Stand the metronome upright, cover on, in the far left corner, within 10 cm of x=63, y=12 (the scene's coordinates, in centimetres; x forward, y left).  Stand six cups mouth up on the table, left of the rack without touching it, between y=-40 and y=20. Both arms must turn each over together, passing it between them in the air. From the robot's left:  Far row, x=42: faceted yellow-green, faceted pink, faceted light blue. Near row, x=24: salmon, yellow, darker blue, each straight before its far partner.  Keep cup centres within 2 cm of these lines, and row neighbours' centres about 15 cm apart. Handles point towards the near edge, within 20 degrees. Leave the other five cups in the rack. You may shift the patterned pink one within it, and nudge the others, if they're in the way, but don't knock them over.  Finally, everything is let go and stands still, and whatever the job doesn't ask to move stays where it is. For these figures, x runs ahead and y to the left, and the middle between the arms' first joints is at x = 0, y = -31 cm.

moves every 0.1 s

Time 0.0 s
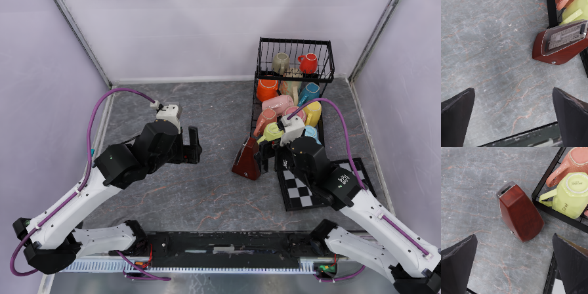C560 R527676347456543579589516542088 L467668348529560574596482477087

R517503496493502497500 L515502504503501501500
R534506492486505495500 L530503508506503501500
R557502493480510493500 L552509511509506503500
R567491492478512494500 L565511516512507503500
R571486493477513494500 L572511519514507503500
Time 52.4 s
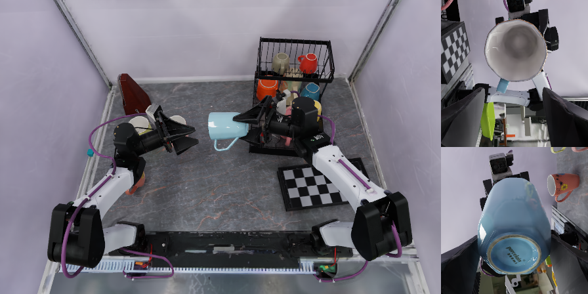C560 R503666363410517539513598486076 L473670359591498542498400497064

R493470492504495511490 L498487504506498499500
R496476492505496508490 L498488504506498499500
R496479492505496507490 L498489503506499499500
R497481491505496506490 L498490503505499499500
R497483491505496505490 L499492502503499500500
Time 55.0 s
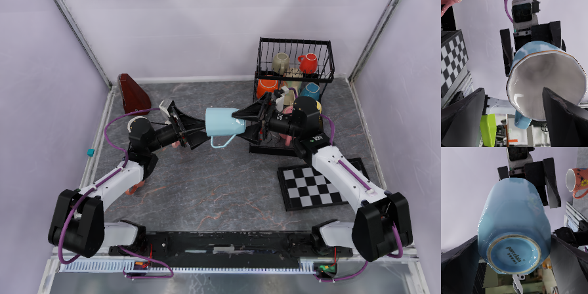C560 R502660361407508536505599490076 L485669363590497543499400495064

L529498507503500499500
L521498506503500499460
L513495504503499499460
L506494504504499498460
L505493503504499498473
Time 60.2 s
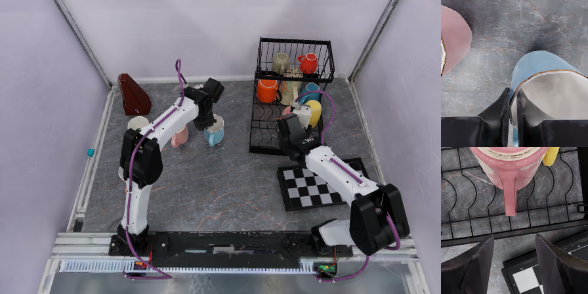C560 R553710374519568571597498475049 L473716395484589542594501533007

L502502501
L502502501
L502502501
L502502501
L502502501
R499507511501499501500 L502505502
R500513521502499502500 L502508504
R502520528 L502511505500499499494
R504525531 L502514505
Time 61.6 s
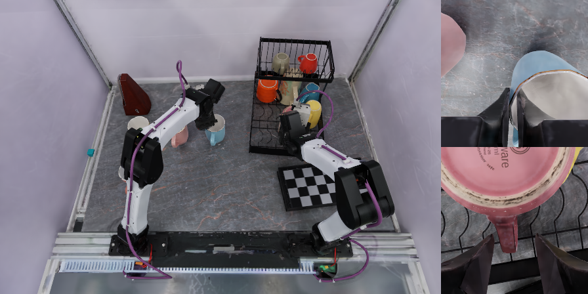C560 R556722384519569569596501473049 L474717396485588544594500533007

R500504515 L499514499
R498499511502498499460 L499512499498499501531
R498498509502498499460 L499512499498499501531
R499499508501498499463 L498512498498499501527
R499499506500499499487 L497513496497499502500
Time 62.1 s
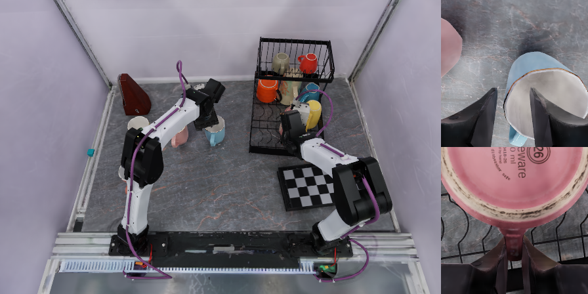C560 R556723386518569570597500475014 L475717398486588546594498533036

R499499506500499500487 L496513495496499502500
R499499505501500500487 L496510496496499502500
R499499503 L497506496497499501500
R497488501500500500490 L497485495497500501500
R496477500499499500490 L498465493497500500500
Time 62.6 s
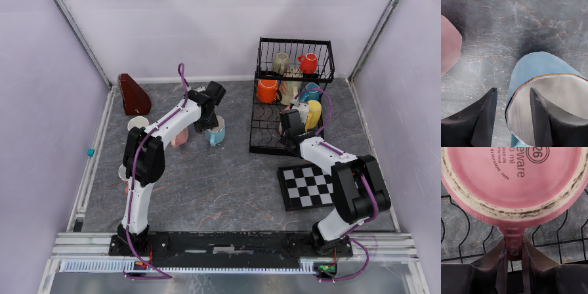C560 R556723387518569570597499476014 L474720396484589542594501533036

R482476511500496500490 L507447494501502489500
R470477523502493501490 L516435497505504478500
R459481534504490501490 L521442489507507466511
R451486538504488501490 L524440485511509456511
R450487535504487501490 L526442481513511450516
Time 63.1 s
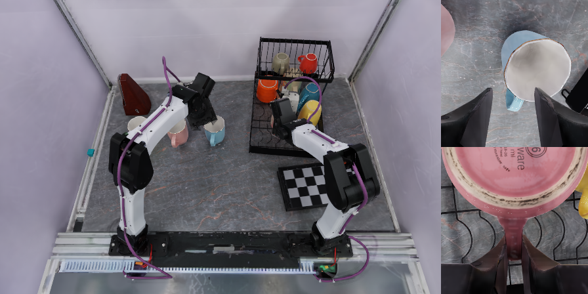C560 R549720395514570570598499481014 L476708393502590544593483532047

R452487533504488501490 L533441485516512446509
R464492524504490502490 L536439486517513444514
R473497517504493502490 L536438483516514444509
R483505507503495501490 L531433475516515444508
R488510503502497501490 L527426470516516444500
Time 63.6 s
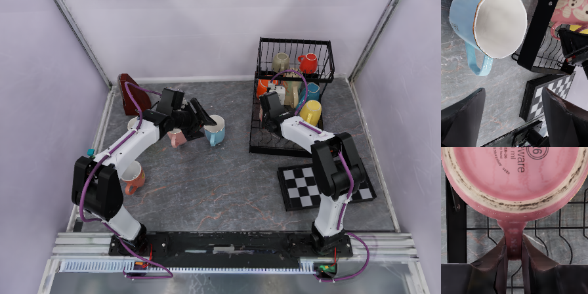C560 R538722404508569572599499490014 L481698382554568549567429524064

R489508501501497501490 L520420460516517445500
R491505499501497501490 L514415454516518446500
R492503497 L508417449516519449500
R492501496 L504420446516519453500
R492501496500497500535 L510436459513517463500
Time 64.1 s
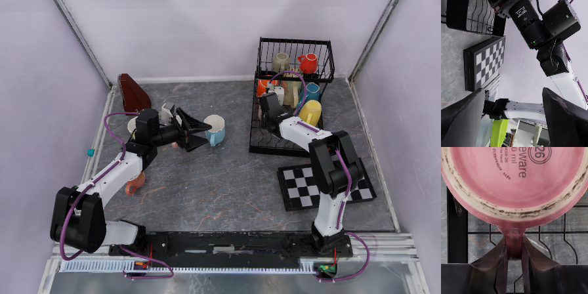C560 R538723406507569572600500490015 L482683367585525547520403515064

R493501496500497500535 L518450471511515473500
R493501496500497500532 L517461483510512482500
R497503495 L512472488509509489500
R501492482498500499500 L507481489508508493500
R503479471498502499500 L505484490507507496500
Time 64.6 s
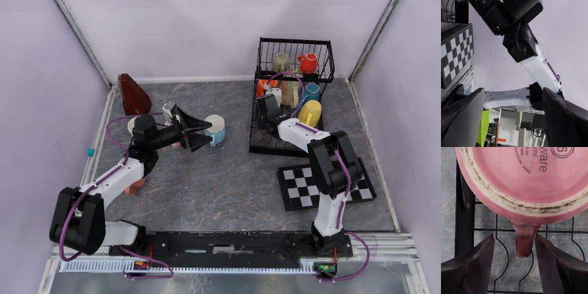C560 R535724404504569572600500494048 L485674365590507543504401510064

R516467461501505499500 L504487490507506497500
R529456457505510500500 L504490490506506498500
R555462460508517500500 L504491491505505498500
R574474464508523499500 L503493493504504499500
R586492472507526497500 L502496495502502500500
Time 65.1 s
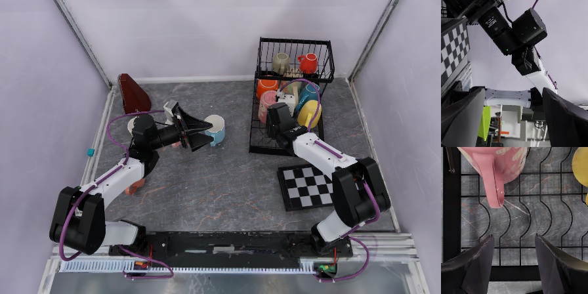C560 R546713388510565575599501486048 L486672362592503539502400505064

R593501482508528496500 L500498498
R575509499506523497500
R556514512505516498500
R531507516504510499500
R517504512503505499500
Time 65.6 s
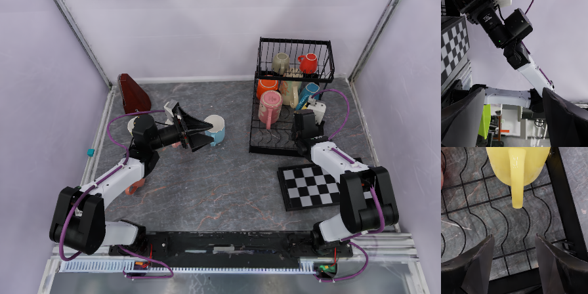C560 R569718387528562574594500465048 L486672362592503538501400505064

R509501505501503499500
R508498503501503499500
R507499501
R507499500
R507499500
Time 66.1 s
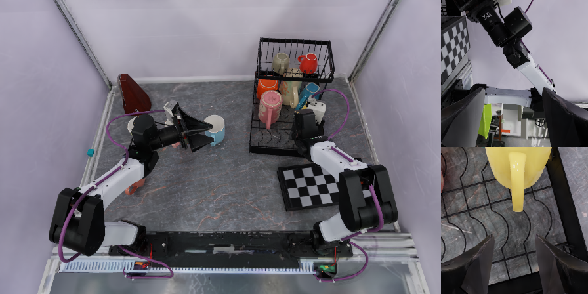C560 R569718388528561574594500465048 L486672362592504538502400505064

R507499500
R506499500
R503499500 L500498502
L500498501
hold
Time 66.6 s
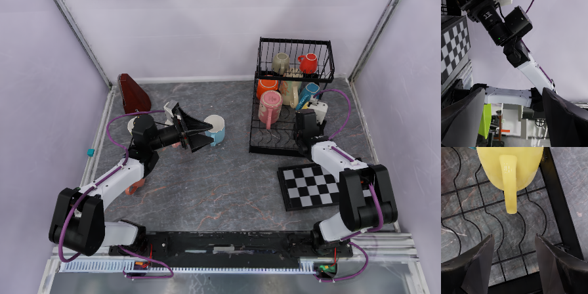C560 R571718388531561573593499462048 L486672362592504538502400505064

hold
hold
hold
R501504511501499500500
R504510521
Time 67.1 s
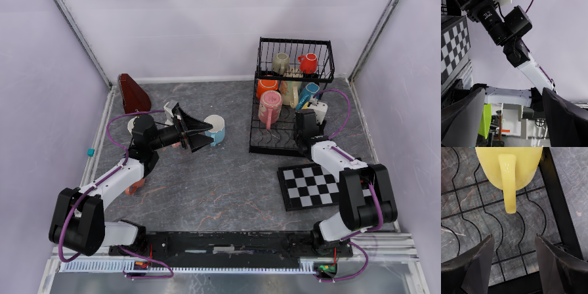C560 R571719388531561573592498462048 L486672362592504538502400505064

R506515527
R507515530502498501500
R505510529504497501500
R503505530505496501500
R503505528505496501500
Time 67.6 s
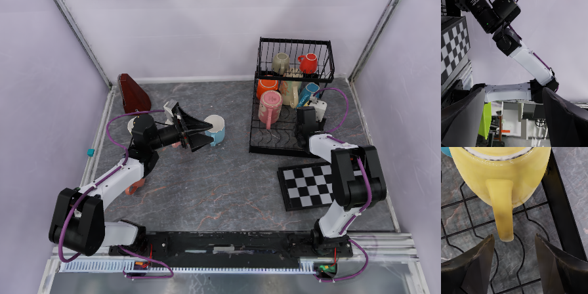C560 R575728396533563570592496460048 L486671362592504538502400505064

R503507526504496501500
R501503520504497501500
R499498514504497501500
R496493510504497502460
R496491509504497502460
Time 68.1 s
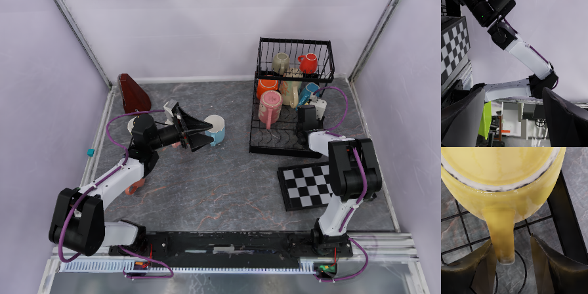C560 R576731400532563570592497461027 L486671362592504538502400505064

R496492508504497502463
R499494505503498500487
R500494505503499500487
R501494505503499500487
R498484498502499500490
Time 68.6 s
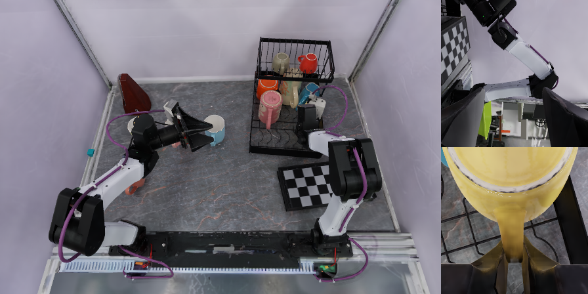C560 R575731400530563571593497463014 L486671362592504538502400505064

R496474490501500501490
R492463482501499504490
R488453476501499507490
R480440466505499515490
R470434458507498523490
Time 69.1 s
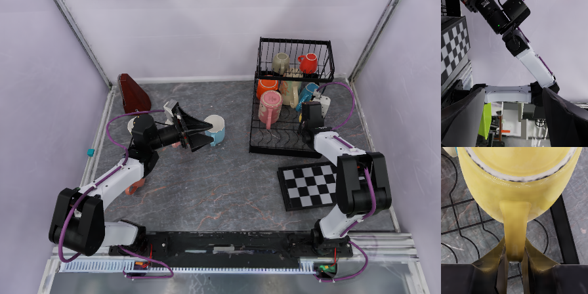C560 R573718394525565572594503465013 L486671362592504538502400505064

R454437455510496533490
R442446453511494539490
R432465455509492544490
R422477457508490546490
R418480459508489547490
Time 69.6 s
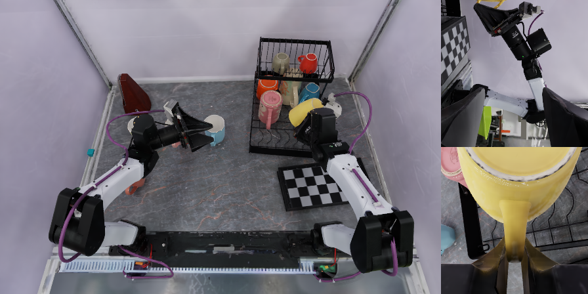C560 R556699378495557582584546473013 L486671362592504538502400505064

R419475462509490548490
R421464466511491550490
R423454469513493551490
R425448469513493551490
R426445467512494552490
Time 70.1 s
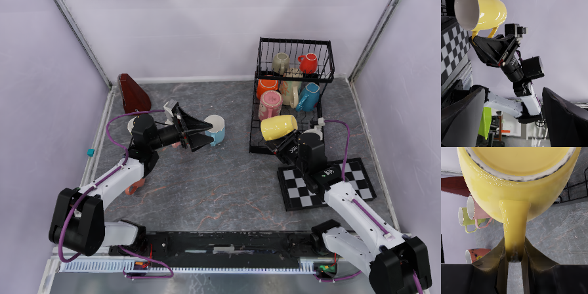C560 R528694363461540583553584484013 L486671362592504538502400505064

R430443466511494552490
R434443466510495552490
R444452469507495544490
R453460473506496537490
R473467485505499526490
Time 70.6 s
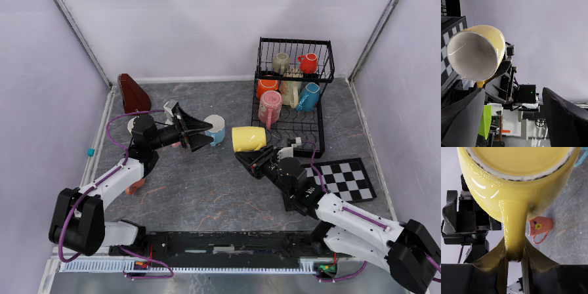C560 R505686350440518578517598491013 L486671362592504538502400505064

R488473494505501519490
R499475500505502514490
R501478500505502511490
R500484498504501508490
R500488498503500507490
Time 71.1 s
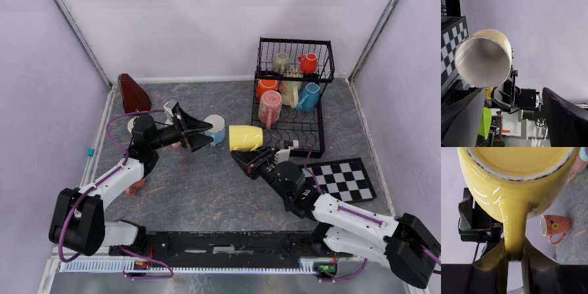C560 R502682349440509579505600493013 L486671362592504538502400505064

R500489498502500506490
R499490498502499504490
R499492498502499503490
R499494498
R499497498
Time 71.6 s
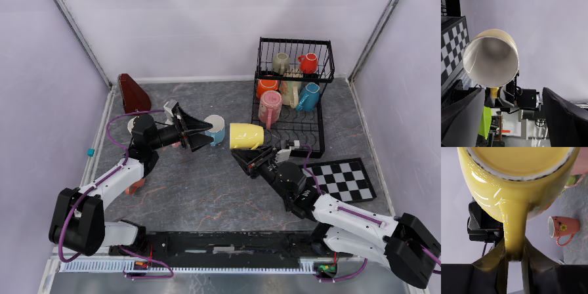C560 R502679349440504580500600495013 L486671362592504538502400505064

R499499498
R499501498
R499501498
R499501498
R499502498
R499502499
R499503499
R499503500
R499503500
R500503500
R500503500
R500503500 L512500503500499500500
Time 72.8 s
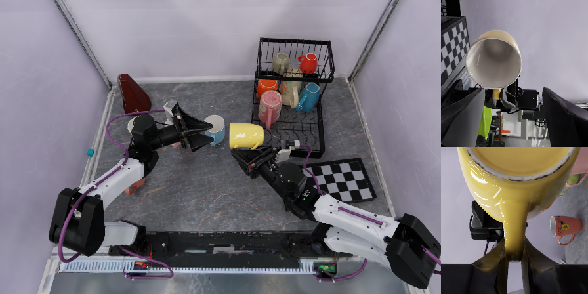C560 R502679349440503580500600495013 L486671362592504538502400504064

R500503500 L524499506500498500500
R500503500 L535500507
L539503510
L535507512498497500500
L532505513499497500500
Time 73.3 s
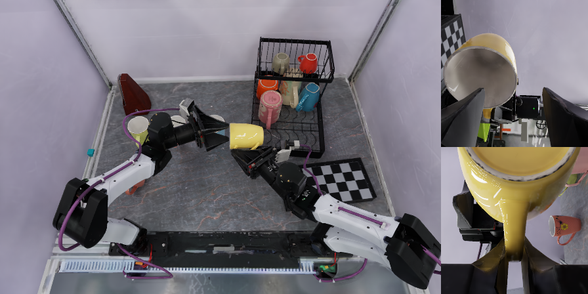C560 R502679348440504580500600495013 L499671361593504536503400505064

L529502512
L529499511501498499500
L520500509501498499460
L511502508500498499460
L503503507500498499460
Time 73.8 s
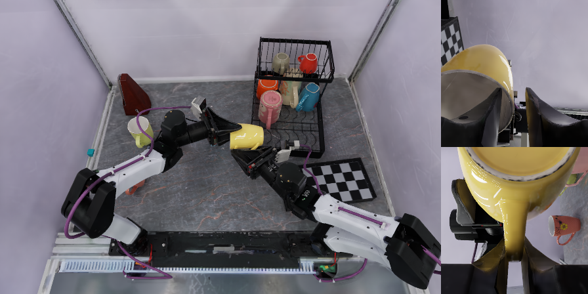C560 R502679348440504580500600495013 L507670363593504537503400504024

L501503506500498499473
L501503506500499499478
R500502501 L501502505501499499491
R500504501 L501502504499500499493
R499503500 L501501503499500499494
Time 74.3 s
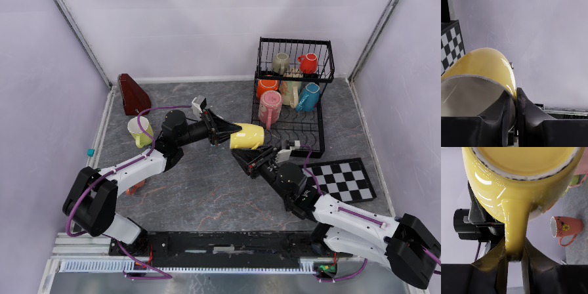C560 R502679349440503580499600495014 L508671364593504537503400502007

R499503500 L500501502498499499494
R500504499499500498540
R500507499499500497540
R511511487498500494535 L484503499499500503494
R521514475498499492500 L468504496502502505495
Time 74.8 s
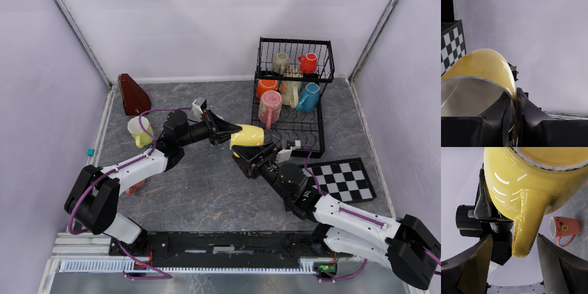C560 R503677347440502580500600498053 L507673365592507539504400508006

R536524489499503482500 L458519492505501516495
R544539511499508471500 L453533487509500527495
R547555540498514460495 L459545480512502536495
R549565554496517454495 L463557475511504541495
R549554555498516455493 L461563478509503545495
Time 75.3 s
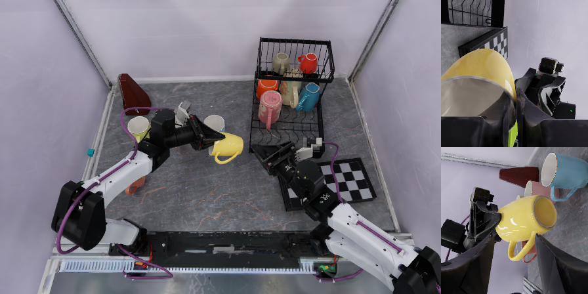C560 R521684355454513588530596501048 L493686364584533543534406505006

R548543554500516456500 L456562481508503548495
R549537554502516457494 L451551481507503549495
R551534555503516457500 L449539482506505548495
R555529557505518458500 L447526482505506547495
R558523559507519458500 L446520480502508547495
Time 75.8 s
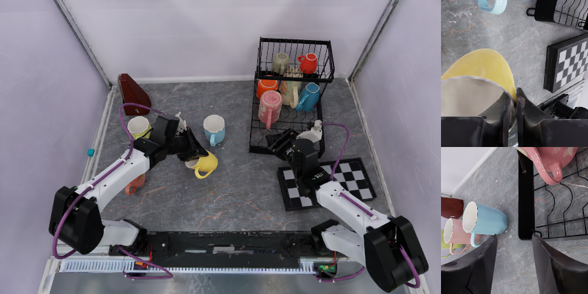C560 R537702374482532593573568491042 L476705360553572544579438505006

R559518559508520459500 L444517478499508548495
R560512561510520459500 L442517478497507549495
R560511560510520459500 L444520480495507547495
R561512559510521459500 L446523481494506546495
R558513556508519461500 L457530483494506536495
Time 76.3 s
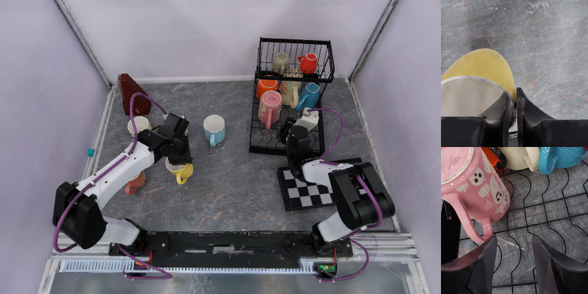C560 R555715395513528595595524480042 L462711356515590541598482504006

R556513555508518464500 L469532485495506526495
R548509551506515475500 L479523489497506516495
R540505547505512484500 L483518489497505511495
R528497531504509492500 L487511491497505508495
R519494517504506497500 L489506493498505507495
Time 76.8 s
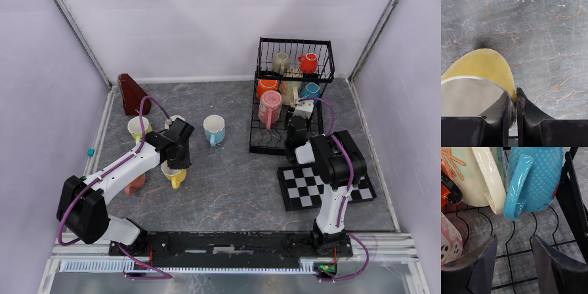C560 R568721413530517594595499470042 L458716354504592539600494503006

R512497505502505499500 L490506493498506507495
R510502501500504500500 L489506492498506507495
R510504500499505501500 L490506492498505506495
R510506500498505501500 L492505492498504505495
R509506500498504501500 L495502495498502503495
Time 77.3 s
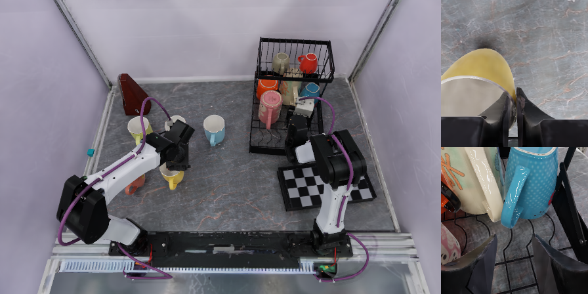C560 R569719413532515594595498468042 L456718353501593538600499499006

R507506500498503501500 L497499496
R504505500 L498499497
R501504500 L499499497
R499503500
R499502500
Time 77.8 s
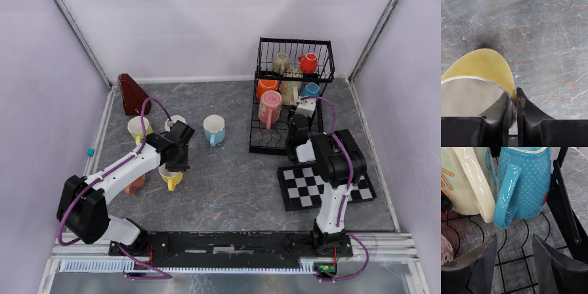C560 R571720413534516593594498466042 L455718352500593536600501498006

R499502499 L501498501
L501498501
L501498502
L501498502
L501498502
L501498502
L501498502
R501498507 L501498502
R502497515501499501500 L501498502
R502497514 L501498502
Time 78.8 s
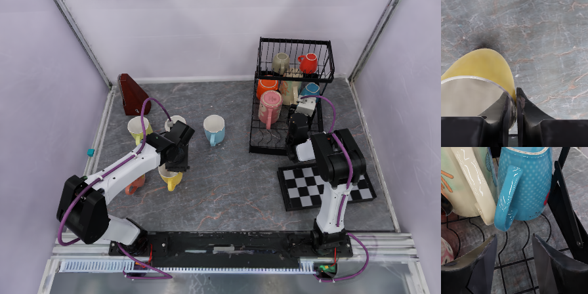C560 R571720415534516593594499465042 L455718352500593536600501498006

R502499510 L501498501
R500501503 L502498501
R498501502 L502498501
R498501502 L501498501
R498501501 L501498501
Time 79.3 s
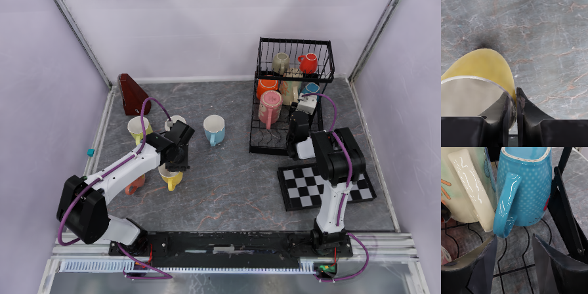C560 R572720417534516593594499465042 L455718352500593536600501499006

hold
hold
hold
hold
hold
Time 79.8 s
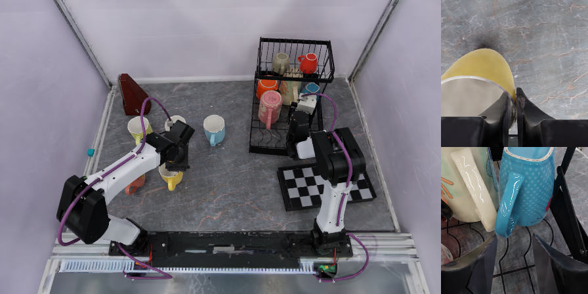C560 R571720417533516593594499466042 L455718352500593537600501499006

R500500507 L501502501
R500501514 L501504501501500499495
R500501519 L501506501
R500500519 L501508502
R500500512 L501511501
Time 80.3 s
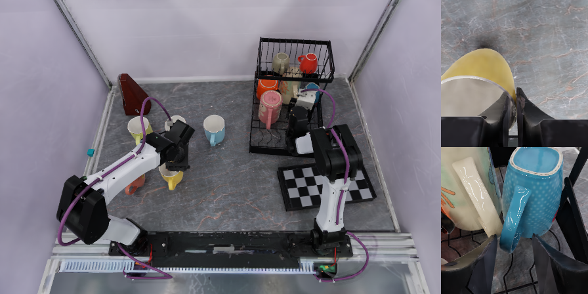C560 R572720422534516593594500466042 L455717353501593538600500499006

R500501506 L500514500
R507502499499499500492 L500516499
R515502495500498500492 L499517498
R524504491500499500487 L499518498
R528505486500500500492 L498519497498501500495
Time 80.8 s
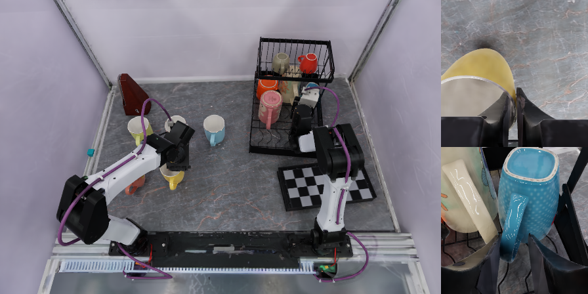C560 R574720424532516593595501468033 L456719354501592539600499499006

R523509494499501499494 L498518497
R513509506 L498516496
R503504509 L499513497
R499502508 L499513497
R499496503502500498474 L499513496497501500531
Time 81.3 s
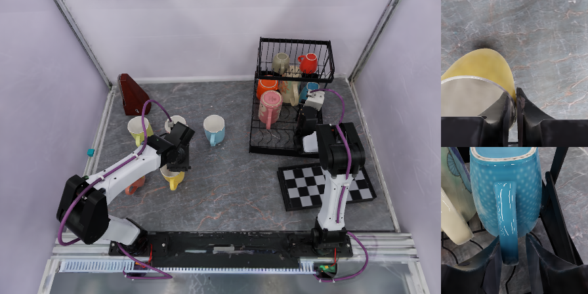C560 R580726424533520592594501466023 L456720354502592539600499499007

R500491502503500498474 L499513496497501500531
R500491502503500498483 L499512496497501500527
R503492500503502498486 L498511495497501501500
R503492500503502498486 L499508496497501501500
R503492500503502498486 L499506497
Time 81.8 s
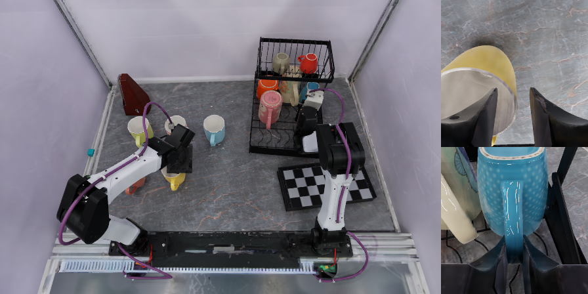C560 R579726424531519593595501468015 L456722353502592538600499498036

R503492500503502499490 L499504498
R500488488503502499490 L498486495497500500500
R497484476502501500490 L498469493496500500500
R495481464 L507450498499500492500
R494477457500501501490 L517434504503499483500
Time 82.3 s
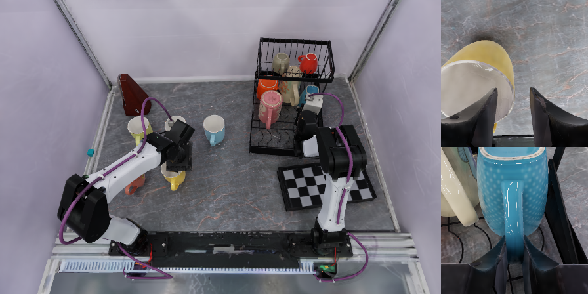C560 R578725418531520593595499469015 L457716353505593536600496497036

R491471451500499502490 L526437508506498470512
R487465447501498504490 L532443508508498460512
R485459442502498506490 L535450508507497455516
R483455441503498509490 L540452510508497451508
R475444449506499517490 L540451509507498450514
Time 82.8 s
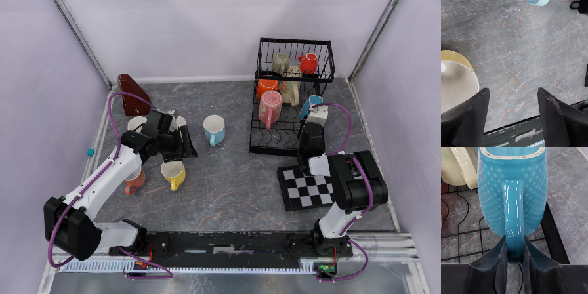C560 R575714396529523593595500470015 L465700357540580545589455501055

R468439455507499524490 L540447509507499449509
R456441459508495533490 L537437510507499448509
R449449458507492539490 L535429509507500447500
R444462457505488543490 L529421507506500448500
R441469457504486545490 L524415505505501448500
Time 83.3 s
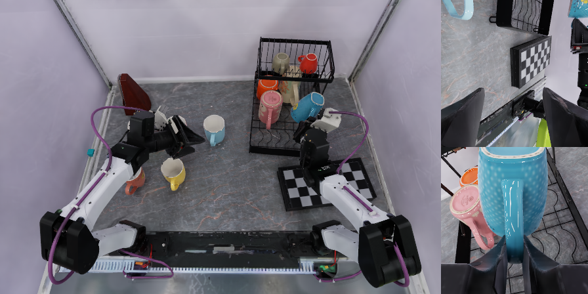C560 R563692382519517597592532476015 L473688361570550551556417504065

R438471458505484547490 L518412503504502450500
R436471459506484548490 L515412502504503452500
R434471461506484550490 L518430503503504462500
R434473463505485550490 L522448504502504472500
R434475467503487551490 L518465503502504482500
